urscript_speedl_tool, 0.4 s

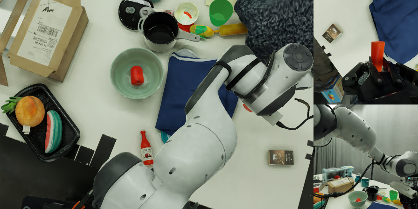R 306 1205 296, -1 100 0, -74 0 67, 35. Camera 1322, 0 98 22, 100 0 0

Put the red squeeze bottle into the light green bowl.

speedl(in_tool([0.001, 0.001, -0.001, 0.00, 0.00, 0.00]), a=5)
rq_move(255)
